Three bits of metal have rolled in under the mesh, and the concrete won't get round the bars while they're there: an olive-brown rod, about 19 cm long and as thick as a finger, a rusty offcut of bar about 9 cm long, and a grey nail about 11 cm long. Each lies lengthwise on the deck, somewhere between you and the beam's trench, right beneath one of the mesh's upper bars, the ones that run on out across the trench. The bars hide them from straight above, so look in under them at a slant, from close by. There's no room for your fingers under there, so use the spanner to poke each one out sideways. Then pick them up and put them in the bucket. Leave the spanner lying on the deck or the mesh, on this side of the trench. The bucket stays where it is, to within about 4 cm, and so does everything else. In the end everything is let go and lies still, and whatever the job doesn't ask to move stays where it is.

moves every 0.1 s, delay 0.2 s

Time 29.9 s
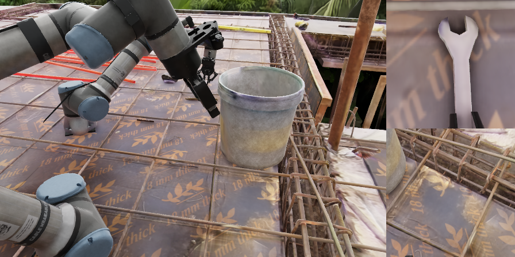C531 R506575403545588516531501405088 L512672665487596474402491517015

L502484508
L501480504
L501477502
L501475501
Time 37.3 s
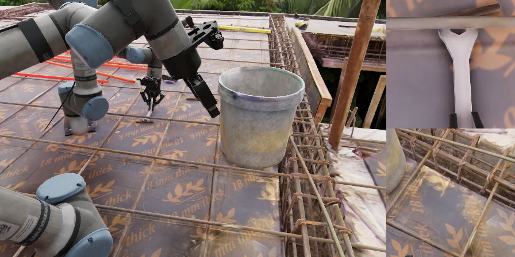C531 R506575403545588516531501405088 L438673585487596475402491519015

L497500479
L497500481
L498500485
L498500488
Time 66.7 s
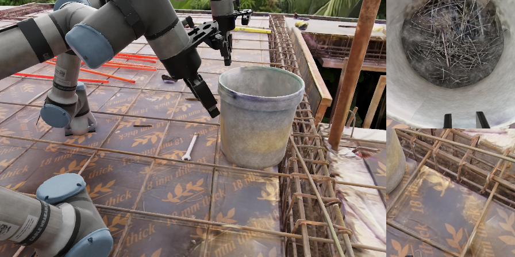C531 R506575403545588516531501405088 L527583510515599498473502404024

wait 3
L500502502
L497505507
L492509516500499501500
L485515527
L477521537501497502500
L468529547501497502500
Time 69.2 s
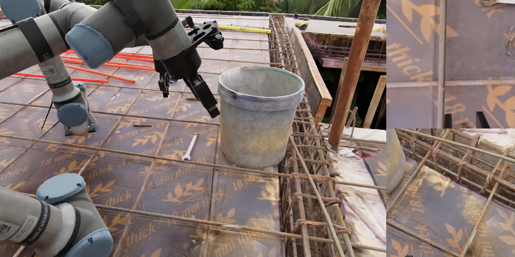C531 R506575403545588516531501405088 L458639553503600501489501401024

L423563498499496503500
L432556495499496502500
L445546494500497502500
L460534495
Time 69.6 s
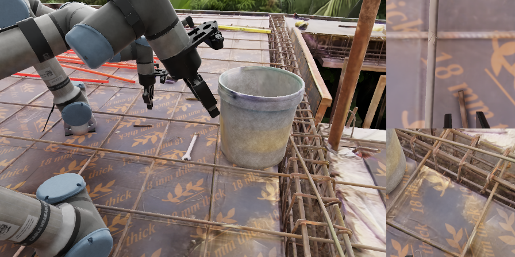C531 R506575403545588516531501405088 L439655553501600500492500400024

L475522497
L486512499
L493506500
L497503500
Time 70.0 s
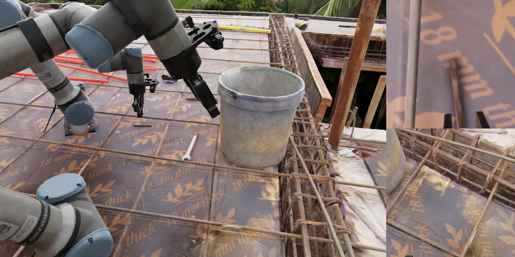C531 R506575403545588516531501405088 L430662551500600500494500400024

hold
hold
hold
hold
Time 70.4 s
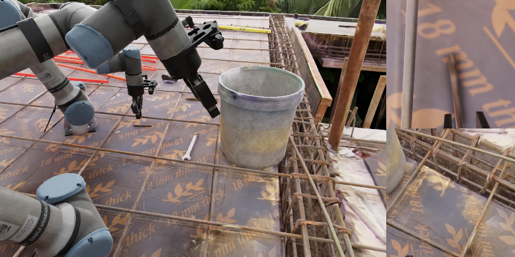C531 R506575403545588516531501405088 L429663551500600500494500400024

hold
L502504501500499500505
L504508501499498500505
L505512502499497500505
L506515502499497500500
L507516501500497500500
L507517501500497500500
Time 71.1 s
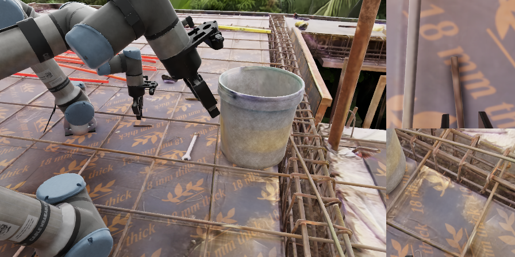C531 R506575403545588516531501405088 L430665552500600500496500400029

L507517501500497500500
L507518501500497500500
L506519501
L504521500
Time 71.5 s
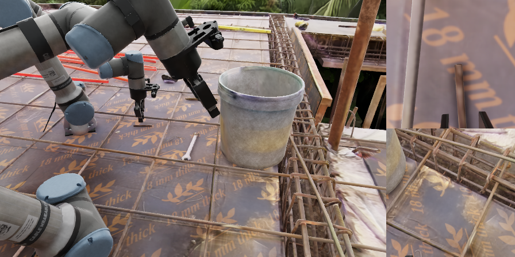C531 R506575403545588516531501405088 L432669552500600500499500400029

L502519500
L501517499
L500513499
L500509499
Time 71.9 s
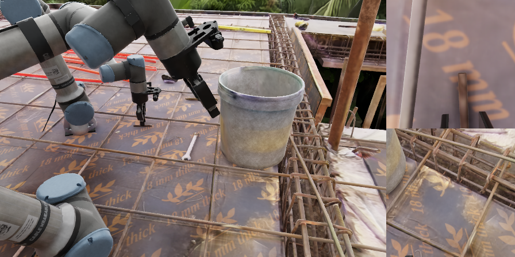C531 R506575403545588516531501405088 L433674553500600500500500400029

L500506499
L500503499
L500502499500500500471
L500501499500500500471
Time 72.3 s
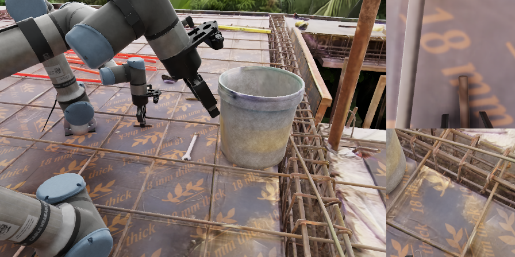C531 R506575403545588516531501405088 L433676553500600500500500400029

L500501500500500500471
hold
L500501500500500500486
L499500500500500500492
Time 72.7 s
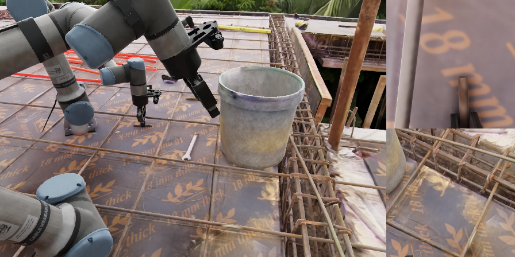C531 R506575403545588516531501405088 L433676553500600500500500400008

L499494500500500500492
L499489500500500500492
L499483500
L501478500
L501476501
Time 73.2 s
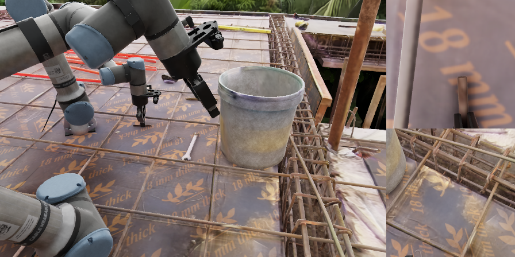C531 R506575403545588516531501405088 L432675552500600500500500400008

L501475500
L501474500
L501474500
L501480500
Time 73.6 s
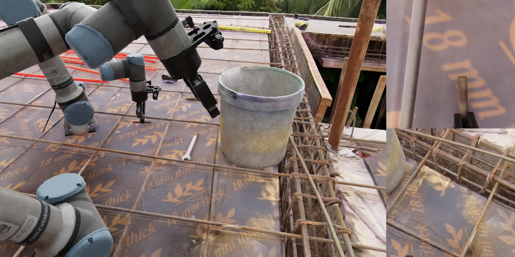C531 R506575403545588516531501405088 L432669552500600500500500400008

L501486501
L500491501
L500495501
L500497501
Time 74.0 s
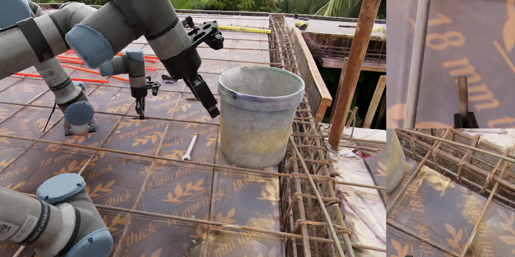C531 R506575403545588516531501405088 L432665552500600500500500400008

L501498501
L501498501
hold
hold
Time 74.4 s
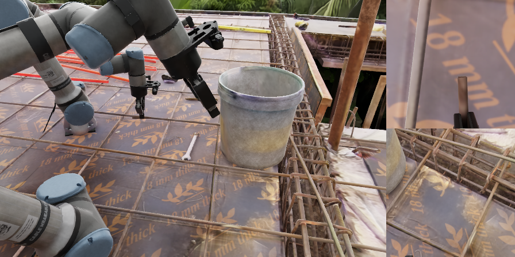C531 R506575403545588516531501405088 L432664552500600500500500400008

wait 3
L502499500
L509493501500499500492
L519485504500497500492
L532475506500495499492
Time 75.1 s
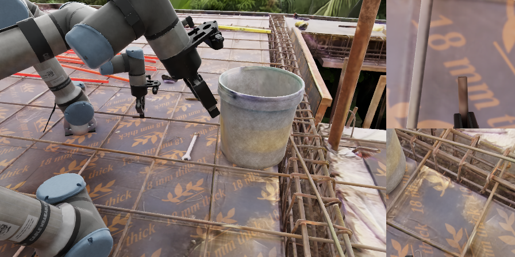C531 R506575403545588516531501405088 L433664553500600500500500400008

L547464508500492499492
L560454508500490498492
L573444507500487498492
L584436505500486497492
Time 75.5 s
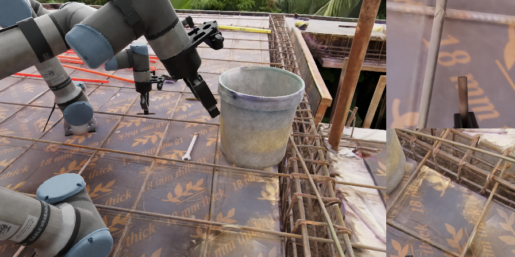C531 R506575403545588516531501405088 L443656555501600501506501400008

L593429501500484497492
L600424497499483497492
L604420491499481496492
L580439491499485497492
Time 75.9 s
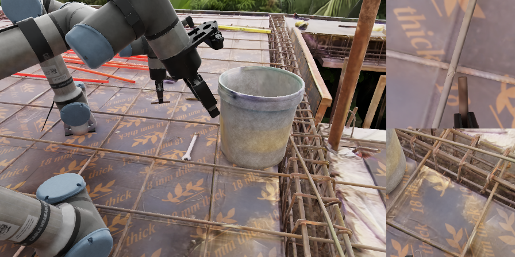C531 R506575403545588516531501405088 L462641556503600501517501401008

L581438486499485497492
L583436480499484497492
L589431473498483497492
L593427466498481496492
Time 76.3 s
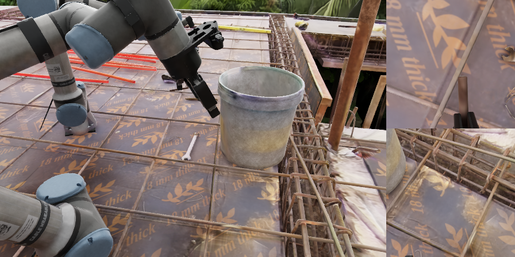C531 R506575403545588516531501405088 L483625554506600501530499405008

L592427459497481496492
L587430455497481496492
L580434451497481496492
L572440449497482497492
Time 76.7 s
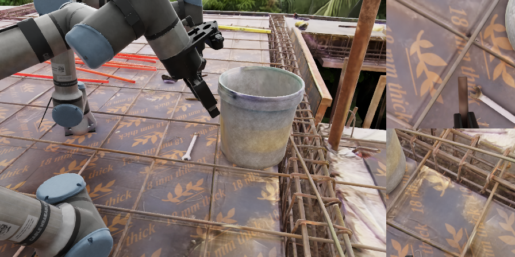C531 R506575403545588516531501405088 L506607546509600501545496411008

L563446449497483497492
L553453451497485497492
L544461455497487498492
L535468460497489498492
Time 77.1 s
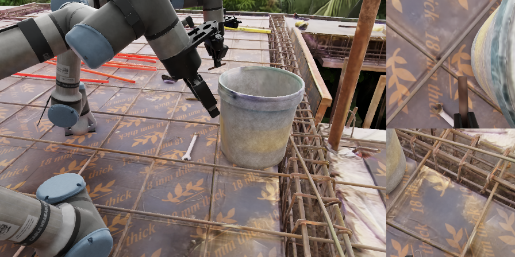C531 R506575403545588516531501405088 L524591533513599500559492419008

L527476467497491499492
L519484475498493499492
L512491484499496499492
L506496490
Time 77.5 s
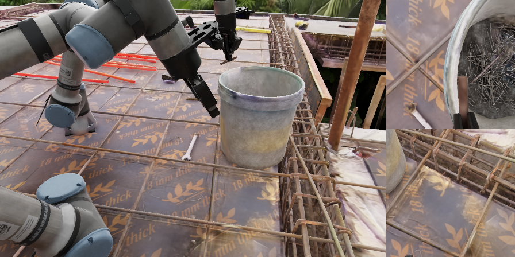C531 R506575403545588516531501405088 L531584526514599499564490424008

L503499494
L501500497
L501501498
L501501499
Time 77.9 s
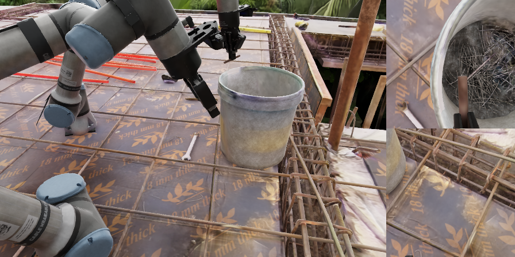C531 R506575403545588516531501405088 L532583524515599499566489425008

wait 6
L506513494500500502492
L521549478500500505492
L538599455501501509492
L535592458501501508492
L541631440502502511492
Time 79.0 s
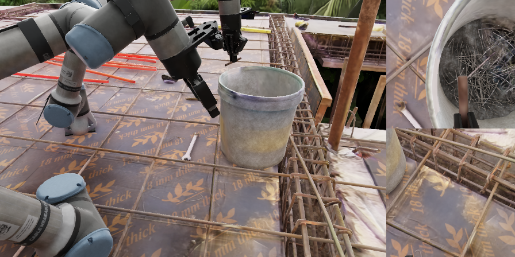C531 R506575403545588516531501405088 L536590521512599499566491425008

L530603453502502508492
L528632440502502510492
L519601454502502508492
L515616448503502509492
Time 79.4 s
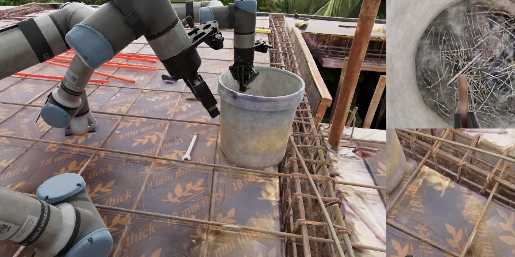C531 R506575403545588516531501405088 L545618508504600500565498424008

L509602455503502508492
L506577466502501506492
L503551477501501504492
L502528487
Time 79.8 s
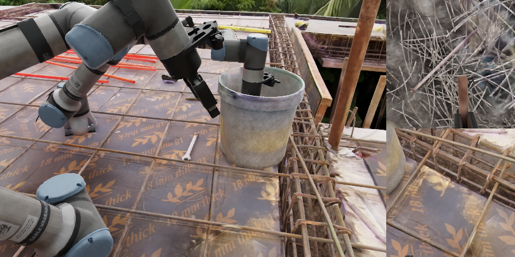C531 R506575403545588516531501405088 L548644496497600502564504423008

L501513494
L501506497
L501503499
L500501499
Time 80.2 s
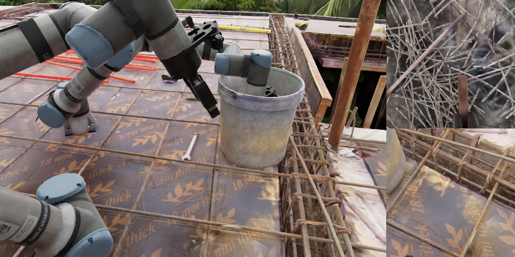C531 R506575403545588516531501405088 L548650494495600503564506423008

hold
hold
hold
L500499501500500500520
L500498501500500500520
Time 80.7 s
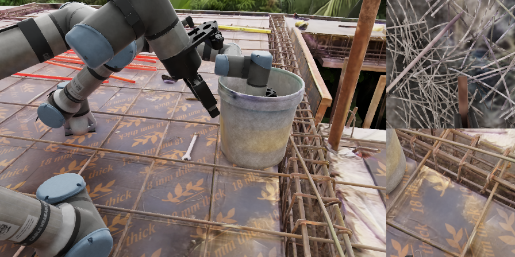C531 R506575403545588516531501405088 L549651493495600503564505423008

L500495501500500500520
L500493501500500500520
L500493500500500500510
L500493500
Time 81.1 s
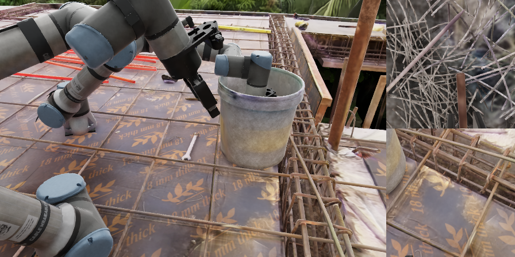C531 R506575403545588516531501405088 L548651493494600503563506423028

L501494500
L500496500
L501497500
L501497500
